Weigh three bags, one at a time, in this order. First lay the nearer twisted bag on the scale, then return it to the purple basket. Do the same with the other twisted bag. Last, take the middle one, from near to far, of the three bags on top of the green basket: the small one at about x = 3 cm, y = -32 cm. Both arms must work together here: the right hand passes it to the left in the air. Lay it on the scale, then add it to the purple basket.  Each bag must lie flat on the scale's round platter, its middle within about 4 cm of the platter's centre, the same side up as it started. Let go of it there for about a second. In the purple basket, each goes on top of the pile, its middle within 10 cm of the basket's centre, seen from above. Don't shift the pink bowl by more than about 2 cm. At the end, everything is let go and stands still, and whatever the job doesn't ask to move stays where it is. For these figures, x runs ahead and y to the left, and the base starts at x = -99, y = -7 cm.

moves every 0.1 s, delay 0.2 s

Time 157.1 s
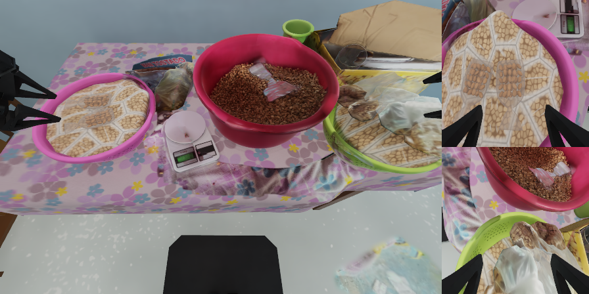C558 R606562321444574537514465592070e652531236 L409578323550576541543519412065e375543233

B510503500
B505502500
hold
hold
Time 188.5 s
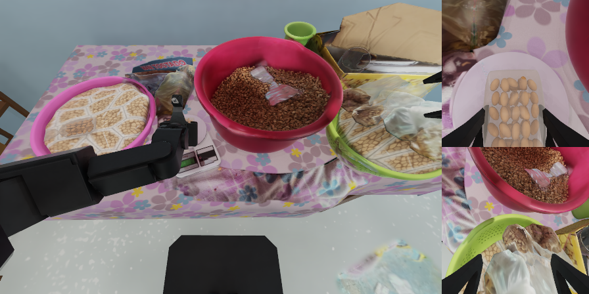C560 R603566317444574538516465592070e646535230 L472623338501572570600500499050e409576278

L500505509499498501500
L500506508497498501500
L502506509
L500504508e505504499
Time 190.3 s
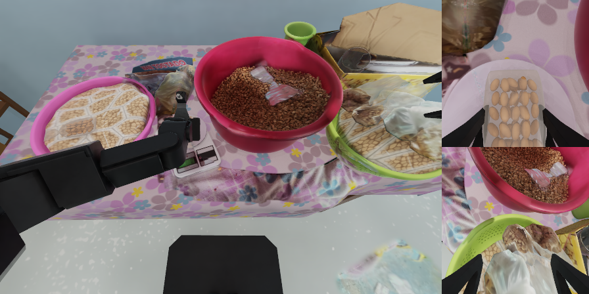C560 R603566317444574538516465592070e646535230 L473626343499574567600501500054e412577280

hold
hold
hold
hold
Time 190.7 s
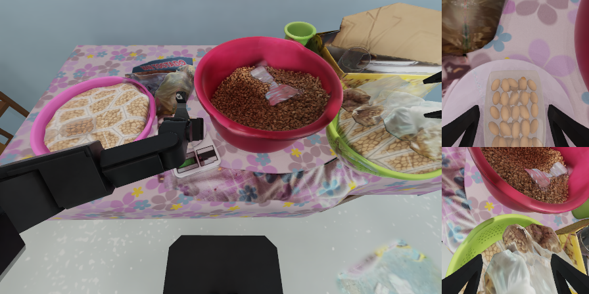C560 R603566317444574538516465592070e646535230 L473626343499574567600501500071e412577280

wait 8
L501499500500500500495
L500499500500500500495
L500499499500500500492
L500499499500500500492
L501499500500500500492
L500498500500500500492
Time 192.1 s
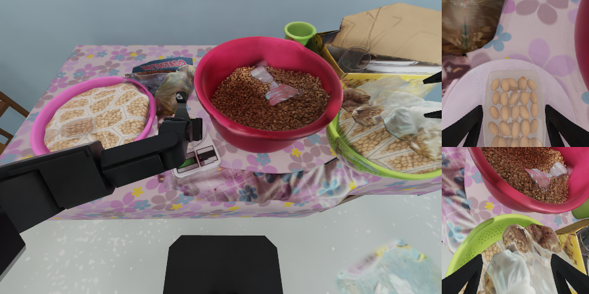C560 R603566317444574538516465592070e646535230 L473626343499574567600501500062e412577280

L500499500500500499492
L500499500500500500492
L500498500500500500492
L500498500501500500492
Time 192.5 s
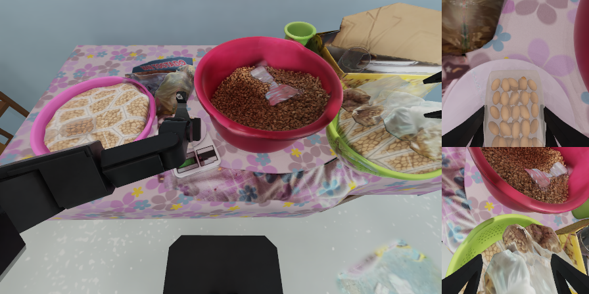C560 R603566317444574538516465592070e646535230 L473626343499574567600501500052e412577280

L500499499500500500492
L501499499500501500495
L500498500501500500495
L498495495502500500506
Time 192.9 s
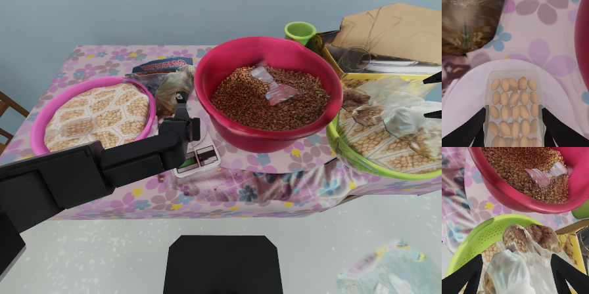C560 R603566317444574538516465592070e646535230 L473626343499574567600501500050e412577280

L497491491503500500500
L497482480506501499500
Re501490498 L493476472509502499500
Re502488498 L497483473506503499500
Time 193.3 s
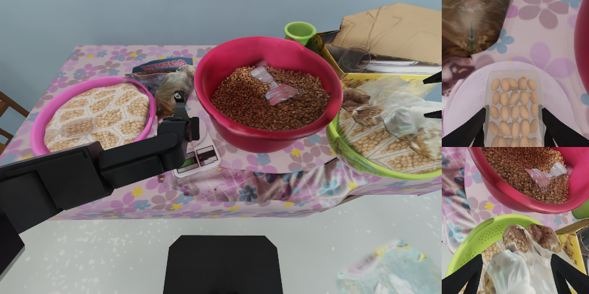C560 R603566316444574538516465592070e647534230 L472623342498572570600501502050e411577279

R503499498 L499480476503502499500
R500496500 L497470479503502499500
R498497500 L497466479504503499500e486490495
R498498500 L495458489503502499500e487484502
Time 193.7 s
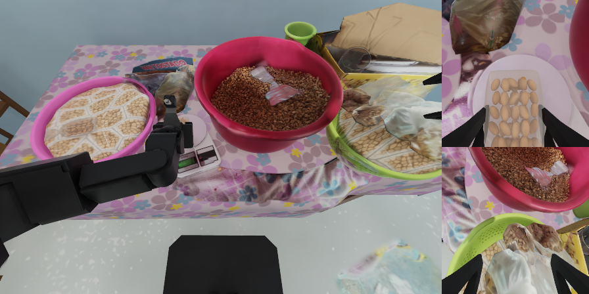C560 R603566316444574538517466592070e647532230 L469616331498567574600501502050e406575276

R500498500e501487498 L498464488497502498500
Re501487498 L495455496501503499500
R502500498 L489456501501507499500e477472499
R498499500 L483463501498509500500e468477483
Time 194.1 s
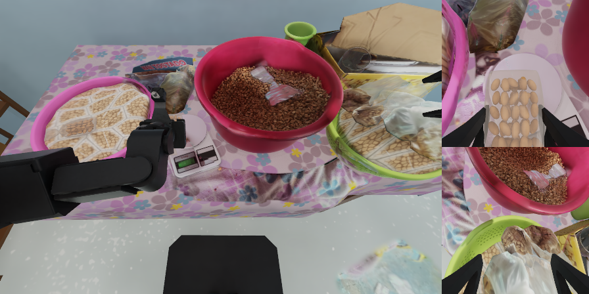C560 R603566317444573538517465592070e647531229 L466604328498568574600501502050e401570276

R498499501 L481475501499503499500
R498499500 L479485506499507499500
L476491510497514499500
Re501490499 L465488512501506501500
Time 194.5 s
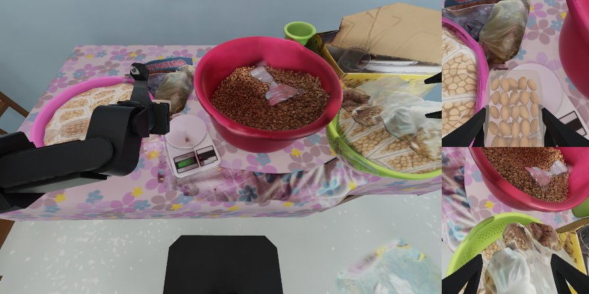C560 R603566316445574538516465592070e647529229 L462593328507571571599501489050e391560273

Re501489499 L463492515500505502500
R504499498 L470499516497512501500
R502498500 L460498517499506503500
L454499518500505503500
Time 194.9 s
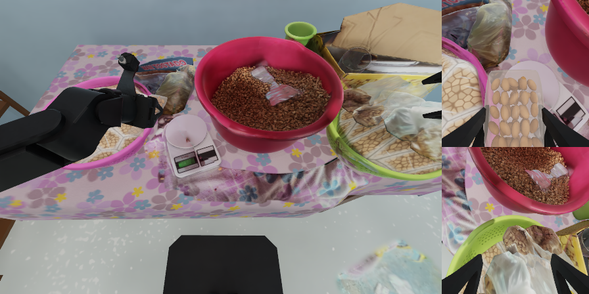C560 R603566316444574538516465592070e647528229 L456591331524572565594498467050e381553262

L461499515499512501500
L461499515500506503500
R500502502499499499500 L454497518501505503500
R499504504498498499500 L462498513501514501500
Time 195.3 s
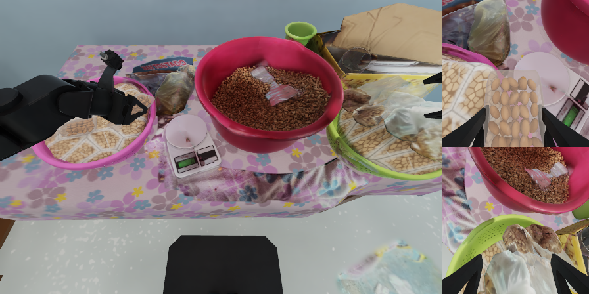C560 R603566316444574538516465592070e647527229 L441592336533575558588499452050e373542253

R498502507e499502509 L460499514501505502500e495490491
R497511512497496500500 L454499515500503502500e497492493
R499518514495492496500 L462499510500513500500
R494511519498495501500 L461503511500505502500
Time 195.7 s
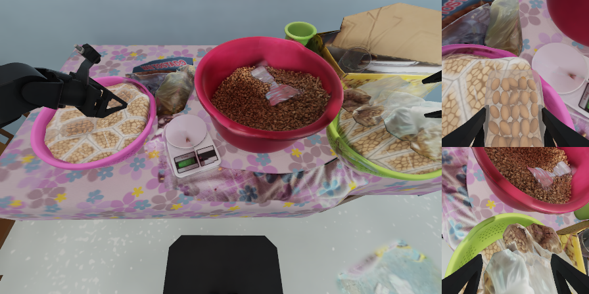C560 R604567316446577534511467594070e647528232 L433591338544574551577499436050e371537250

R495515519496494500500 L456500516501504502500
R500522520493490495500e491495540 L461500509500514501500
R493513523496494500500e493487533 L460500516501505502500
R493511513495493498500 L463503515501505501500
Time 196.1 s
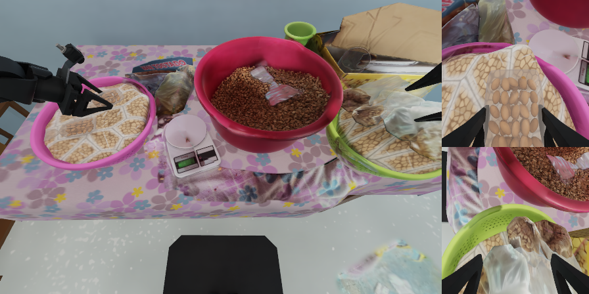C560 R605576323449583521496473596070e644534244 L420591339555574539558499419050e371536252

R497516514495492497500 L465504507500514500500
R489510513496493500500 L467501515500505500500
R490507509497495500500 L469504516500502500500
R497506507498498499500e496485513 L473510507500508500500
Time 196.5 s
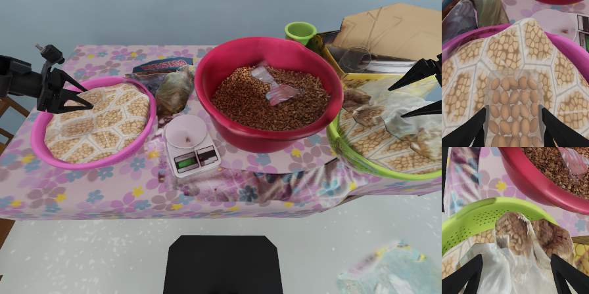C560 R603580327450586511485479597070e642529254 L409593342560574531547500412050e374537259

R496504507498498500500e496484512 L479503515500502497500
R502503503 L490501513501500496500
R499502502 L492505507
R496500502 L497506504501500498500e503493508
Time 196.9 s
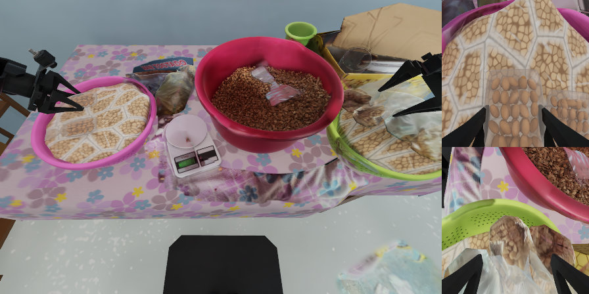C560 R603582329452587508481481596070e640525259 L401598343561576523536499407050e378539266

R497499502e499488503 L496508502e503489509
R497500502e499485503 L494507499
R503500502 L494504500
R501499502 L496504500
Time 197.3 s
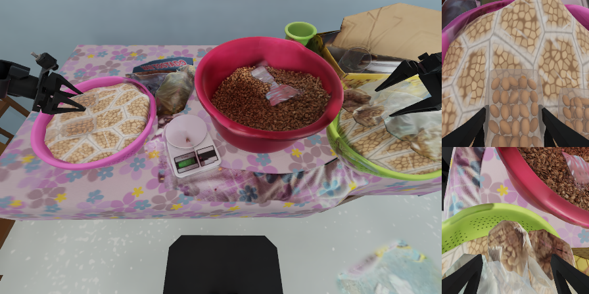C560 R601582329450587507480481596070e640524259 L401601344563573524535500406050e380538269

L497504501
L498507500e503491508
Re499485501 L499507500e503491508
R499498500e499485501 L496503498
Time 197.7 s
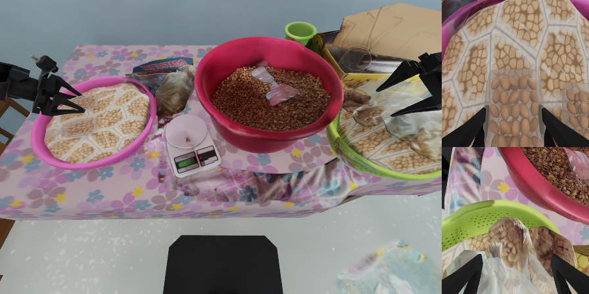C560 R602583330451587507481482596070e640522260 L400603345564573525536501407050e380538270

R505498499 L496500500
R503499499 L496498500
L495498500
L496498501
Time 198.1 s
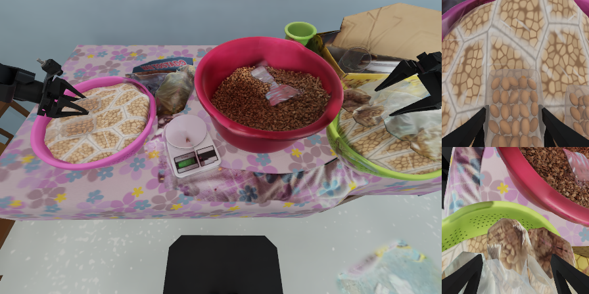C560 R601582330451587507480482596070e640520261 L401604345564573524535500406050e381536271

L497498501
R499498500 L498498501
R500497501 L500498500
R500497501
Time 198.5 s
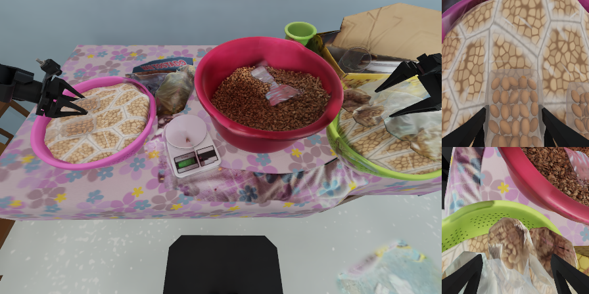C560 R602583329451587507481482596070e640519261 L400604345563574524536500407050e381536271

hold
hold
hold
L500499500500501500515
L500499500500501500515
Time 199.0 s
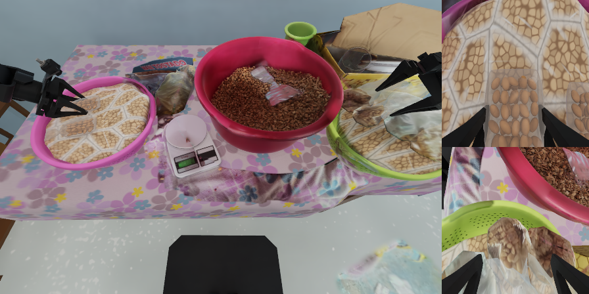C560 R602582330451587507481481596070e640519261 L400604345563574524536500407050e381536271

L500499501500500500510
hold
hold
hold
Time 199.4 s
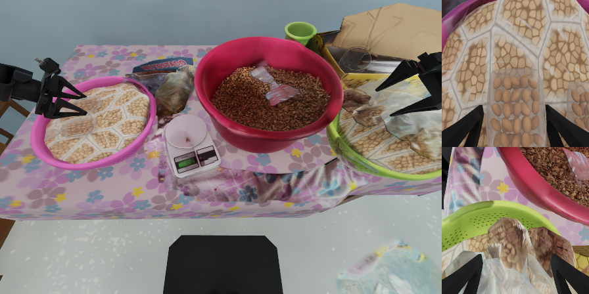C560 R602582330451587507481481596070e640519261 L399604345563574524536501407063e381536271

hold
R499501500499499499500 L500496499
R499504499497499499500 L500491499
R498510500493496497500 L502479500
R496515500490494496500e486490528 L501469501
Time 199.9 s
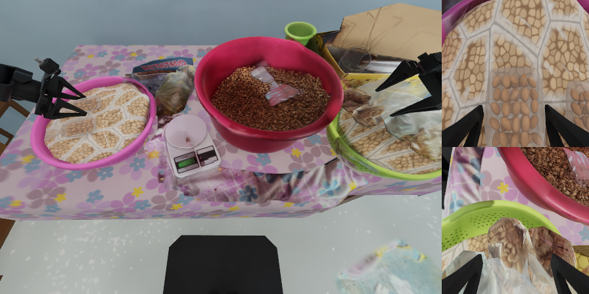C560 R602583329451587506481482597070e639519261 L399604344563574524536499407063e380536271

R488518503490494498500e483491532 L504460500e491479489
R491519503492495497500 L511460498503502500500e490477488
R495516502495497498500 L506477492500504504500
R496512501498498499500 L510482492
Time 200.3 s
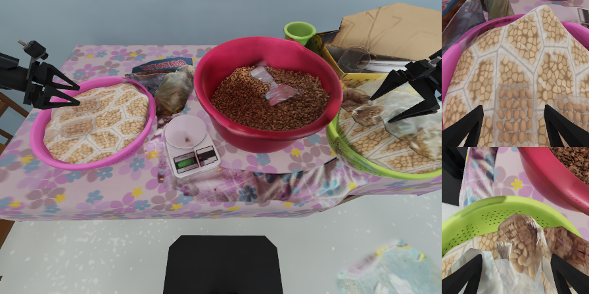C560 R602589328455589491475497597070e636517268 L400591344563574525538500407063e378531268

R496512501 L513483493
R494513500e493496510 L511482493501503501500
R494513499498498499500e492494512 L510485494
R497509500498497497500 L510489494
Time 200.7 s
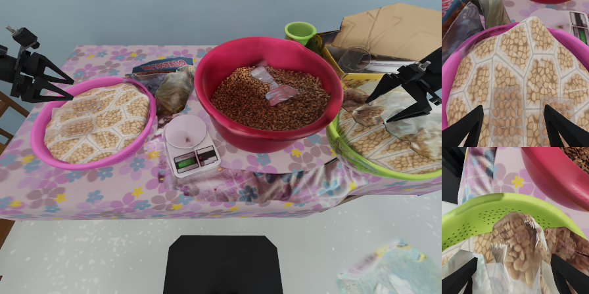C560 R602593329453588491475497597070e634516271 L403585342563574525537499407063e376526265

R496505503 L508490495
R496506502 L507490495e498488496
R495507501 L507489496e498487497
R495509501 L508489495
